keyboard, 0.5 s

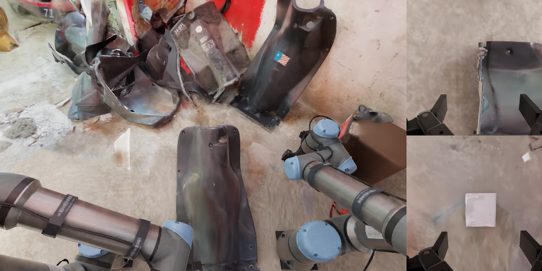R 444 920 460, 0 100 0, 93 0 -37, 87. L 6 832 13, -5 95 31, -12 -32 94, 88. Camera 980, 2 82 57, 100 -3 0

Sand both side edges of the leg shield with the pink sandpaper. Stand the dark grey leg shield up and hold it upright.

R> f6 L> r7 s3
